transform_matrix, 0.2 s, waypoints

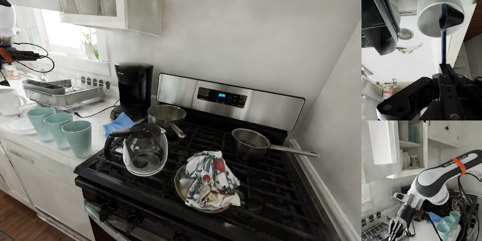R 376 523 252, -4 66 -75, -100 -6 0, 4. Camera 149 -575 423, 81 40 -44, 49 -87 11
matrix: 0.040 -0.998 -0.042 0.376 -0.746 -0.058 0.664 0.523 -0.665 0.004 -0.747 0.252; gripper: 0.004

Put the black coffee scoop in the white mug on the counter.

matrix: 0.049 -0.997 -0.067 0.376 -0.656 -0.083 0.750 0.556 -0.753 0.007 -0.658 0.235; gripper: 0.000
